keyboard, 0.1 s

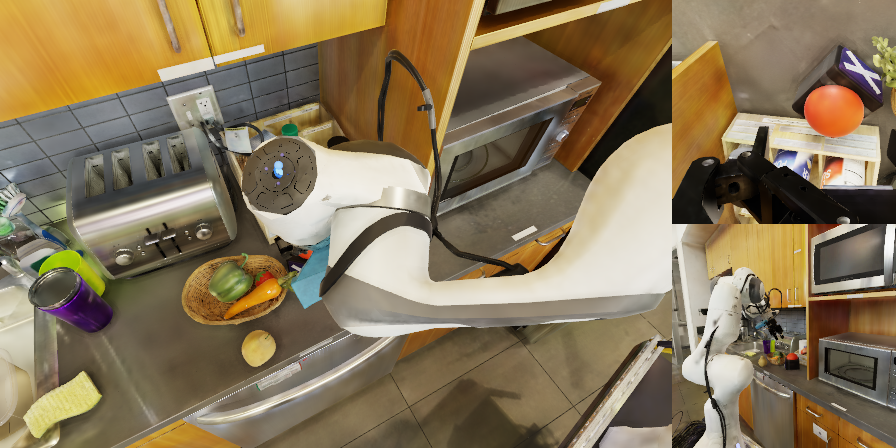R -15 525 357, 10 90 43, -90 26 -34, 84. Camera 769, 0 81 59, 100 0 0

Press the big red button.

> z2
